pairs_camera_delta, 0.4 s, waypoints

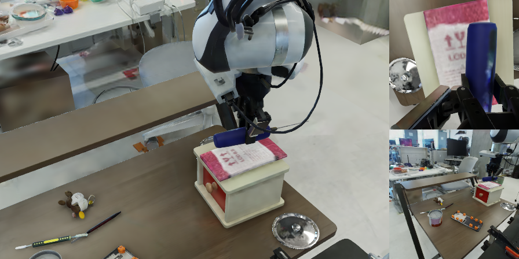R 109 8 925, -1 78 62, -32 -59 74, 34. Camera 732, 0 -80 -60

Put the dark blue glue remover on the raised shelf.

position x=-52 y=-32 z=-2 rotation rx=+0.8 ry=-2.6 rz=-1.0 grip=-34
